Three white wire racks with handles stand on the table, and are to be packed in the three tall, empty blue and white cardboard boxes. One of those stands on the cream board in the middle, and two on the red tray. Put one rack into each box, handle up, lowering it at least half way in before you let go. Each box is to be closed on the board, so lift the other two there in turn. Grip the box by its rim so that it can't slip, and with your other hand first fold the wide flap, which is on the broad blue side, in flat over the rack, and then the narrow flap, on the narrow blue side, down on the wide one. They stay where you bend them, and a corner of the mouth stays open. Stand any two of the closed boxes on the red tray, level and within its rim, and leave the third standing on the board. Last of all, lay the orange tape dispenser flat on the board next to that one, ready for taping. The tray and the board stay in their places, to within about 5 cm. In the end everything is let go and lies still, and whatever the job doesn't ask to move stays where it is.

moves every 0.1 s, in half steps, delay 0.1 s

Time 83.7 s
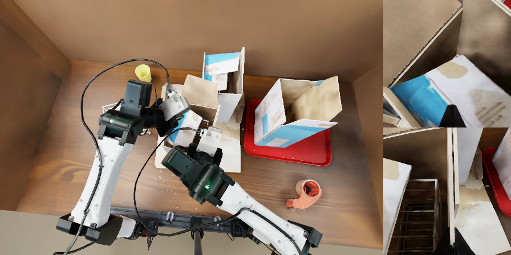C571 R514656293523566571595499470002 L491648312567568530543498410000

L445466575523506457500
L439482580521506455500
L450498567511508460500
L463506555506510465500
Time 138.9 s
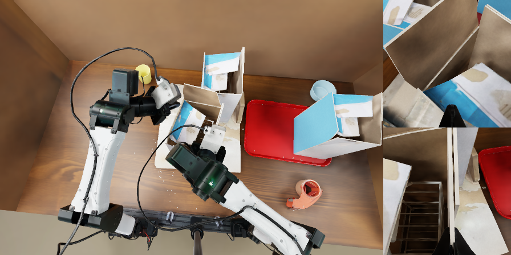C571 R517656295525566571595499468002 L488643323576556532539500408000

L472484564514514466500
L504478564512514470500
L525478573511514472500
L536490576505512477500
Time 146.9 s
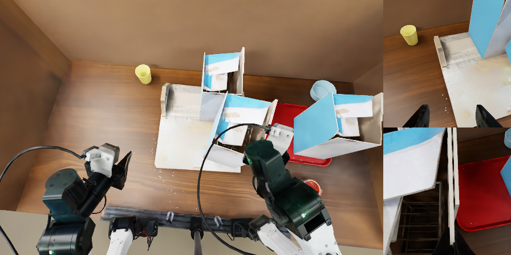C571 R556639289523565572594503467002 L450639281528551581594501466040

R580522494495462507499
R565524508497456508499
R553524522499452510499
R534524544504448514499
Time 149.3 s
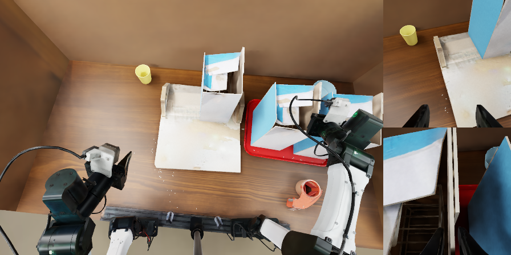C571 R610658317514566574598499483034 L450639281529551581594501466040

R449556494495472521500
R449556494495472521500
R451548496494474519500
R455528496494478517500
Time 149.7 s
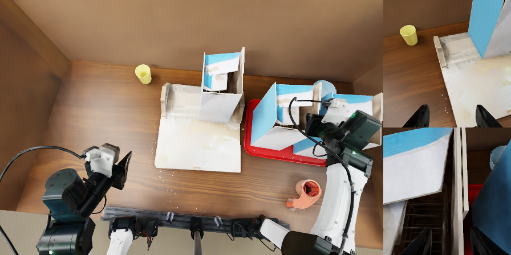C571 R608660317511566575599501485034 L450639281529551581594501466040

R459510493494478517500
R462478489494480517500
R467446490498482514500
R480438482503488512507
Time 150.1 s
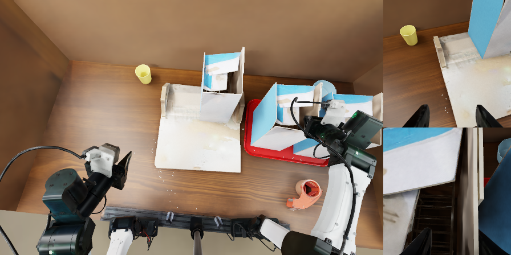C571 R605658314505571570599504488034 L450639281529551581594501466040

R489440473507494509507
R498464432503504512520
R503468397503512512517
R507494380501518512524
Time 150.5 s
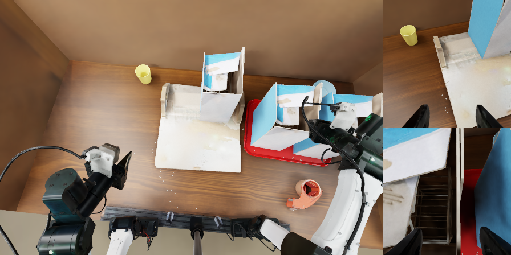C571 R609652303510572568598506480057 L450639281529551581594501466040

R505532382496518515517
R507584392486518518525
R511610398482520518518
R512622402480522519513
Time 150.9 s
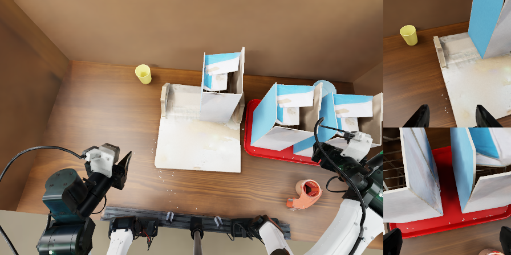C571 R613658284518576562593507465086 L450639281529551581594501466040

R516622403482524514505
R518622405481524510500
R518624403481526510500
R515616407481524510500
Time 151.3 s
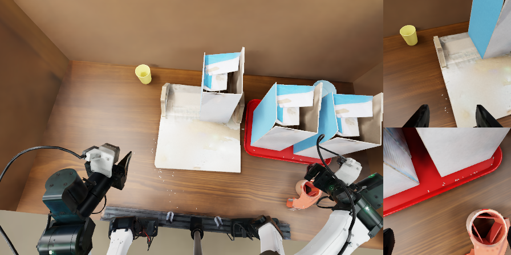C571 R618682264524586545583506445094 L450639281529551581594501466040

R511608412483522510500
R507588429485518508500
R505572441489514505500
R501548462492508503500
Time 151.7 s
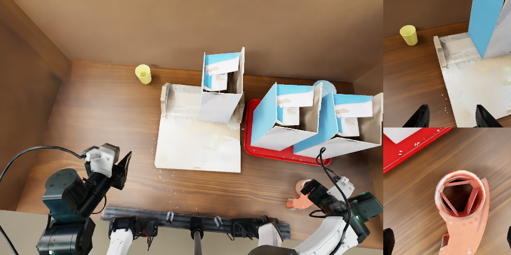C571 R621696250527591532574502433094 L450639281529551581594501466040

R499534472496506502500
R495520491
R492514499503498506500
R489510505505496505500
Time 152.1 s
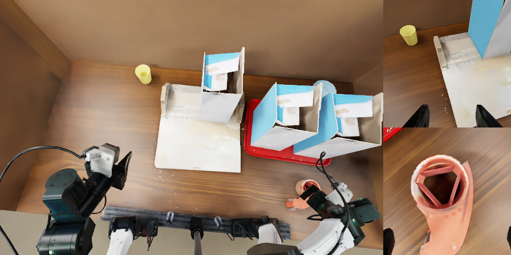C571 R623700245530592526570497429094 L450639281529551581594501466040

R489508507507496505500
R489508509507496505500
R489508509507494507500
R491506509507496505500
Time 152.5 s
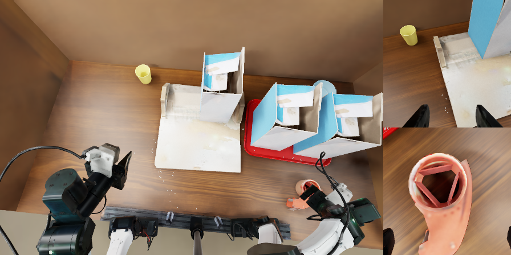C571 R623701244530592525570497429094 L450639281529551581594501466040

R491506509507496505500
R491506509505496505500
R495502507
R499502504
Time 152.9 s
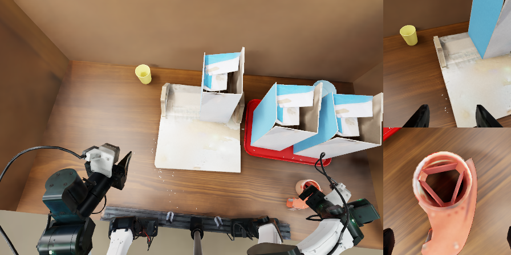C571 R622701245528592528571499430094 L450639281529551581594501466040

hold
hold
hold
hold
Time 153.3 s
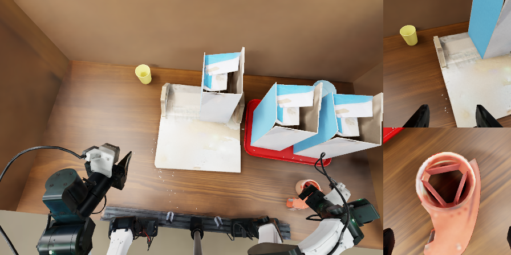C571 R621702246527592528572500430094 L450639281529551581594501466040

hold
R500514498
R500530496500502498500
R495558495
R491578491498504502500
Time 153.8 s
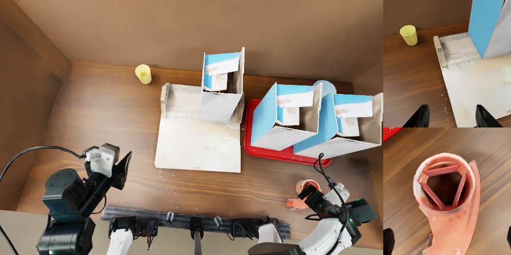C571 R622706246529591529572499430094 L450639281529551581594501466040

R491584489499506504500
R488582487499506504500
R491560489499506504500
R491544491499504504500
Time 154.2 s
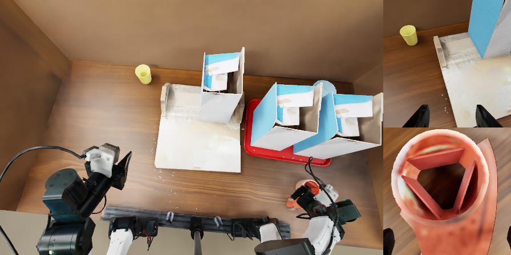C571 R621719245529592528571500429094 L450639281529551581594501466040

R495522495
R496510497
R498504498
hold
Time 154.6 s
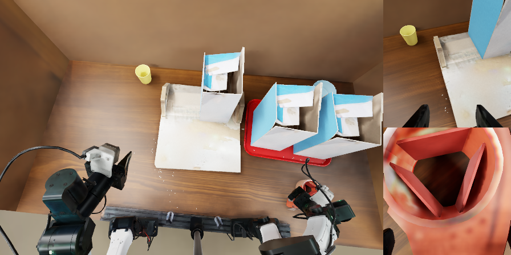C571 R621721244528592528570500429094 L450639281529551581594501466040

hold
hold
hold
hold
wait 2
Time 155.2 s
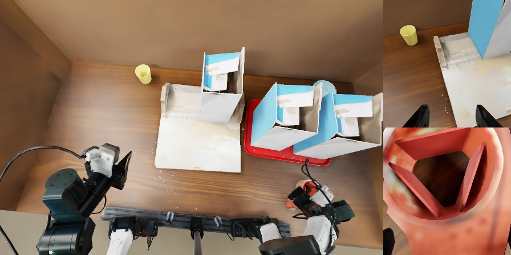C571 R621721244528592528570500428094 L450639281529551581594501466040

hold
R500500498498500500460
R500500498498500500460
R500500498498500500460
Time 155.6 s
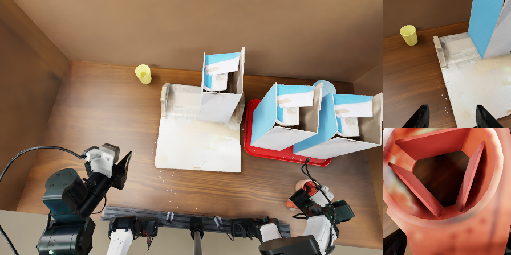C571 R621722244529592528569500428069 L450639281529551581594501466040

R500500498500500500460
R500500498500500500460
R500500500500500500460
R500486500
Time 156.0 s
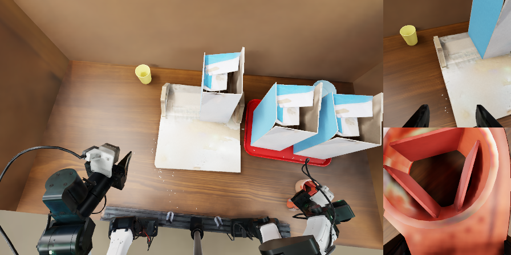C571 R621721244529592528569500428063 L450639281529551581594501466040

R500470500
R499448504
R503430510501498494490
R498428531505494489490
R493428553508490483490
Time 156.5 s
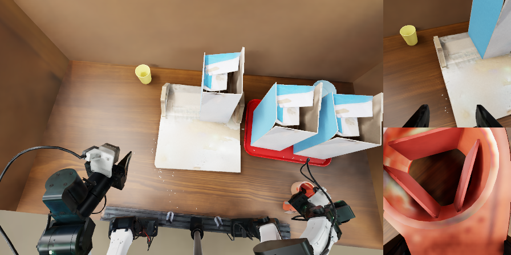C571 R614719242521595523570503428063 L450639281529551581594501466040

R463436577512486480490
R440442586512484482490
R420454587511486489490
R405468576509488495490
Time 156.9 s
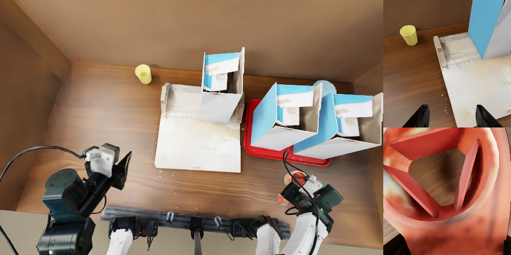C571 R602712255521593529581500441063 L450639281529551581594501466040

R400476567507490495490
R399478561507492495490
R398478557509494495490
R398478555509496495490
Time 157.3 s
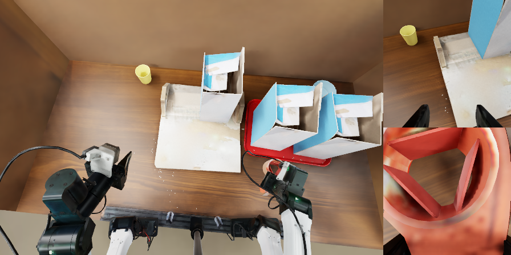C571 R581712265515594532590500457062 L450639281529551581594501466040

R396478553510498497490
R395472560512498497490
R392460574518498496490
R390456586522496497490
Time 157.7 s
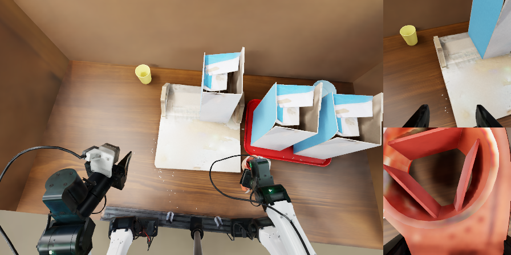C571 R563714268512595528595497468062 L450639281529551581594501466040

R392456600522494499490
R393458610522492501490
R394460620522490501490
R394460622520486501490
